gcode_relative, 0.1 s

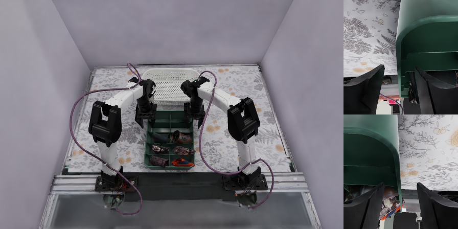R 265 -72 85, -13 6 -99, -3 -100 -6, 49. L 273 162 82, -13 -5 -99, -1 -100 6, 49. Camera -191 22 943, 52 1 -85, -1 -100 -2

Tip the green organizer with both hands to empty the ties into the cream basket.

T1 G91 G1 X0.0 Y-0.4 Z-1.2 A0.0 B0.0 C0.0 S50.3
T2 G91 G1 X0.0 Y0.0 Z-1.5 A0.0 B0.0 C0.0 S49.9
